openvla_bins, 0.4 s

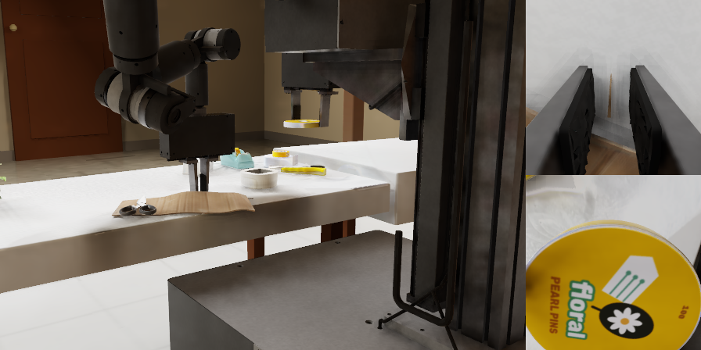R 111 -131 1283, 0 98 19, 64 15 -75, 85. L -135 31 1153, 0 98 19, 80 -11 59, 15. Camera 265, 0 -98 -19

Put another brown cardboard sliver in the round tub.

128 128 128 128 128 128 220 127 131 128 128 128 128 43
